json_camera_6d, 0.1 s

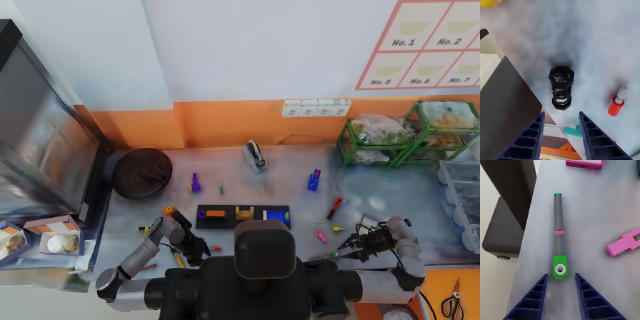R 463 426 1248, -70 47 53, -17 -84 52, 32. L -142 452 1219, 42 67 61, 19 -73 66, 40. Camera 1320, 1 -53 -85
{"right": {"position": [0.463, 0.426, 1.248], "rotation": [-0.690, -0.271, -0.671, -0.171, -0.840, 0.515], "gripper": 0.032}, "left": {"position": [-0.142, 0.452, 1.219], "rotation": [-0.888, 0.162, 0.430, 0.188, -0.726, 0.661], "gripper": 0.040}}

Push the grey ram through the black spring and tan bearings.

{"right": {"position": [0.460, 0.429, 1.251], "rotation": [-0.692, -0.270, -0.669, -0.176, -0.836, 0.519], "gripper": 0.032}, "left": {"position": [-0.141, 0.455, 1.222], "rotation": [-0.888, 0.163, 0.429, 0.187, -0.726, 0.662], "gripper": 0.039}}
